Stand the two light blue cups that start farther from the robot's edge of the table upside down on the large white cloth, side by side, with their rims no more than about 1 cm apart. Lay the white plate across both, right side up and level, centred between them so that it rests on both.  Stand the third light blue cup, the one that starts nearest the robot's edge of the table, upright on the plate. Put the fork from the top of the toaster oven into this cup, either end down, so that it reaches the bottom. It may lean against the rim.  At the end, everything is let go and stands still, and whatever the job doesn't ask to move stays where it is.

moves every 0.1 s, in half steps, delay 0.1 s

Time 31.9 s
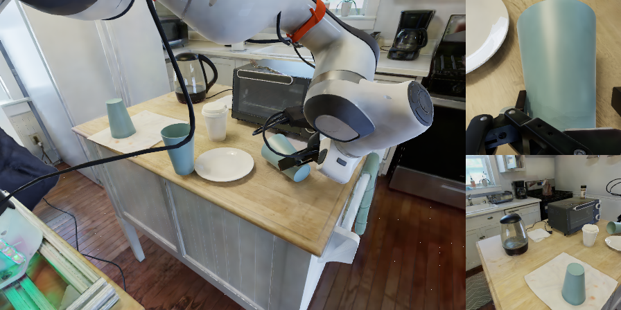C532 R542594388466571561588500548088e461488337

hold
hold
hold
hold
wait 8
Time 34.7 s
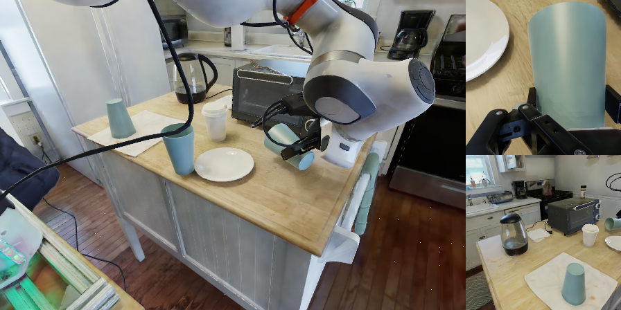C532 R543585393467571562582490556070e458483337

R447368572534434459490
R434374576534432457490
R418388581534432457490
R409398582535430455490
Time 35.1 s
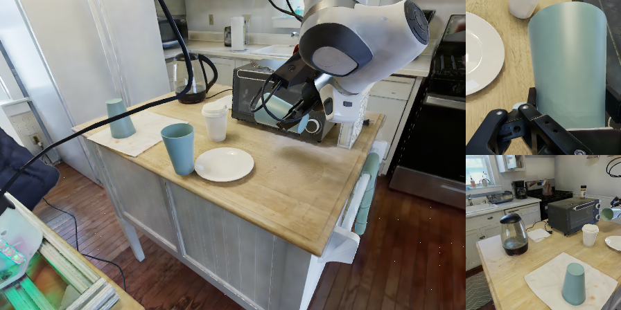C532 R537565406463568563557463574070e453475339

R396410584537430456490
R389420584537430456490
R384432582537432456490
R381440583538434454490
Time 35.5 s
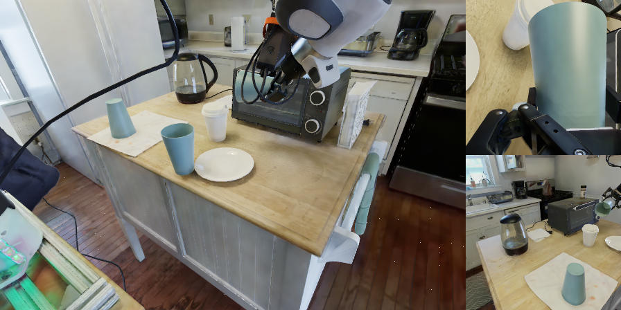C532 R523551422457565562519439577070e446466341

R379452582540436455490
R379458584540436453490
R377466583542438453490
R376472585544438454490
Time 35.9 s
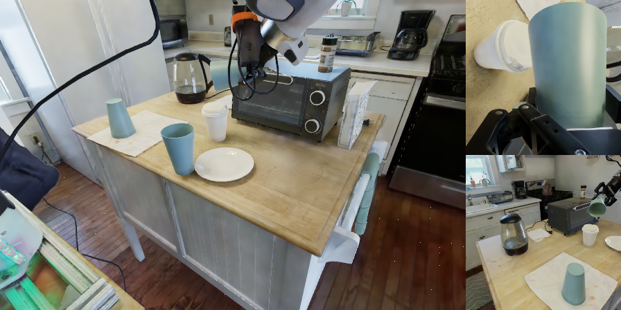C532 R504543437450563559479425563070e439459343

R374480585546438455490
R374484585548440455490
R374492585550440456490
R373496582550440456490
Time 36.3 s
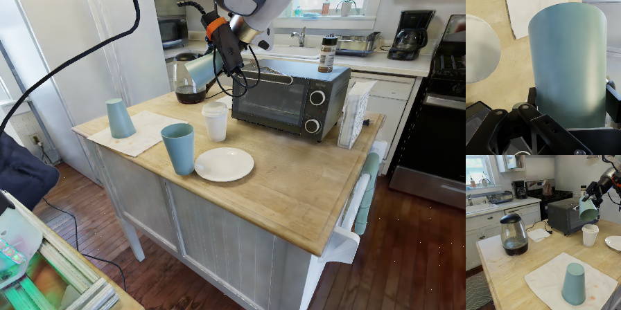C532 R483541451445562555446423533070e432455346

R372504579552440457490
R372508578551440459490
R374518574553440459490
R374524572553440459490
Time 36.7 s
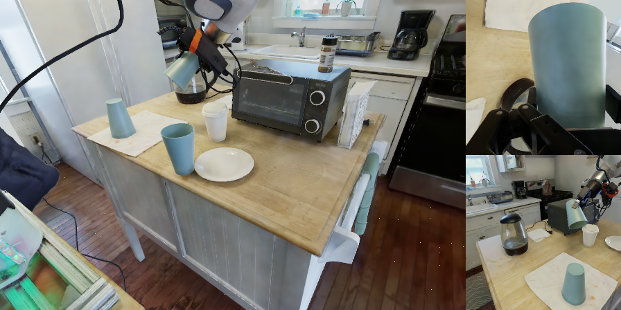C532 R460542464440561551426433494070e427452349

R376534568555440460490
R375542566556440463490
R379556559556440463490
R383568554557440465490
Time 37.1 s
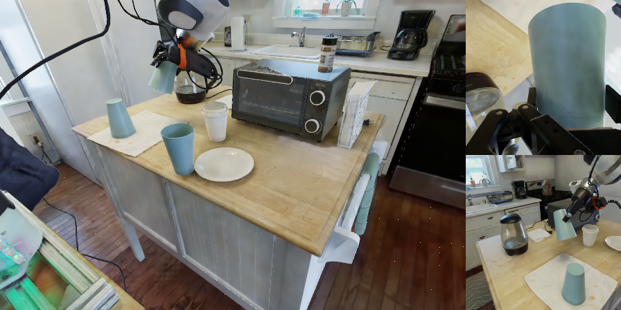C532 R438549473436562546423455454070e423452354

R393582543556442467490
R401592535555444471490
R420592522549454477490
R433586514542462483490
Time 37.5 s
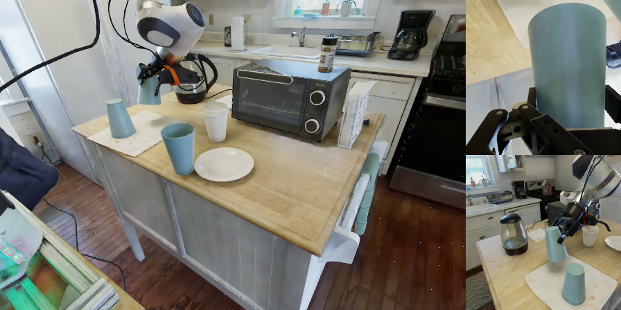C532 R418562476434563541437483424070e423454358

R455570507531474490490
R469556504523484495490
R483542505516494497490
R491532507513498500490
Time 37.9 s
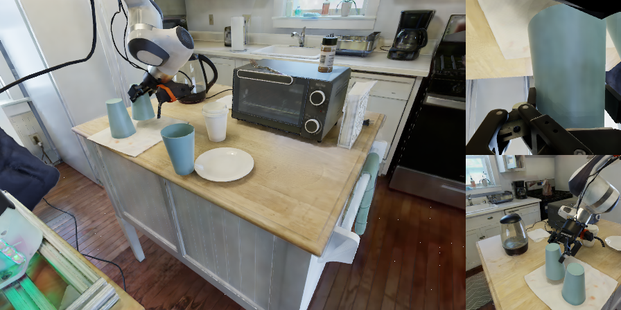C532 R409575474432562539448496415070e425458361

R496522511510500501490
R501514515509500503490
R506506519509502503490
R508498524509502503490
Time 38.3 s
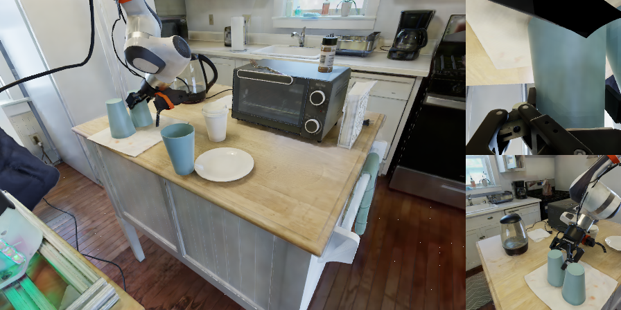C532 R407579471432562539449498414070e426459362

R508494524508502503490
R508492524508502503490
R508492524508502503490
R508492524508502503490
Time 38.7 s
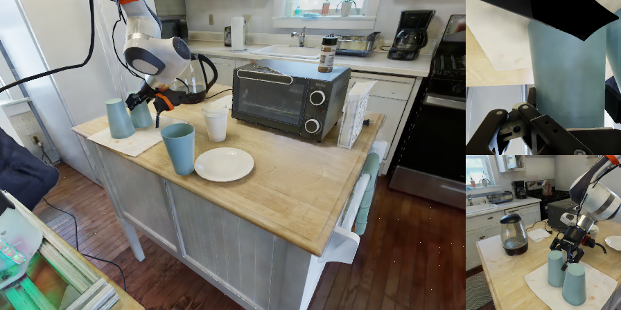C532 R406580471432562539449498414070e426459362

R508492524508502503490
R510494520506502502490
R507496515
R506498508
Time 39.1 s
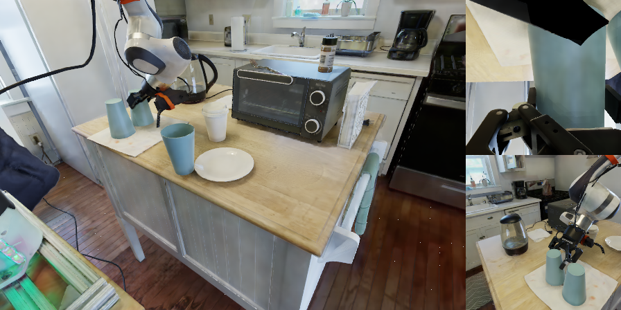C532 R407579473432561541448500414070e427460362

R501500504
hold
hold
hold
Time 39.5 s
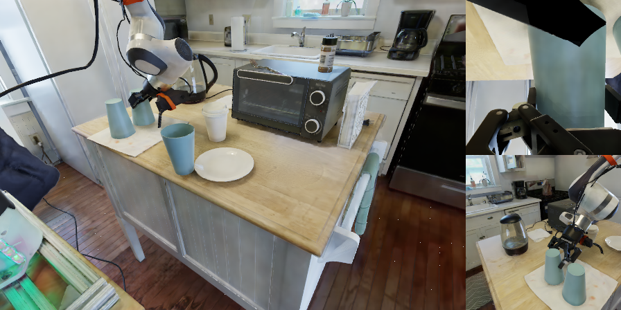C532 R408579474432560542448500415070e428461363

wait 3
R496500492
R494500487503500499490
R488502481
R484504473
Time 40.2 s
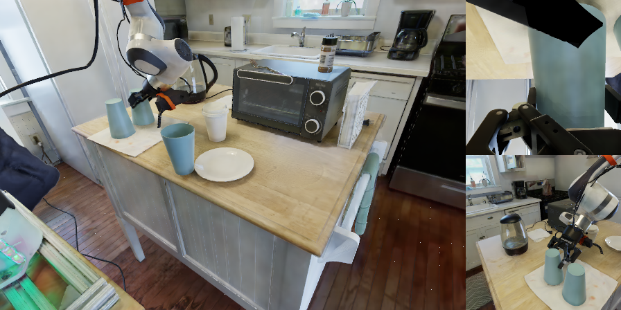C532 R407579475432559542448501415070e428461363

R484506469501498496490
R485508469
R490508473
R495508477
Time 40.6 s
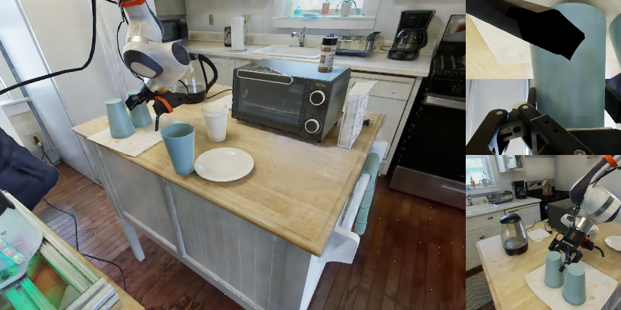C532 R405581473432559543448502414070e428461362

R499508480
R498510482
R498510482
R500510483
